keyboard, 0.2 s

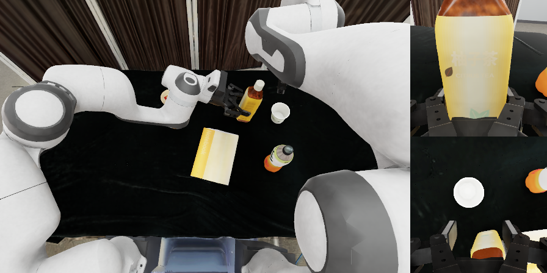R 249 595 417, 15 98 -13, -34 -7 -94, 52. L 161 748 415, 91 36 -18, -15 -11 -98, 54. Camera 850, 0 93 36, 100 0 0

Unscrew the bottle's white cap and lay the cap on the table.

R> a30 r8 s2 i4 q5 j5 x1 L> d17 f18 s4 i4 e1 l5 x40
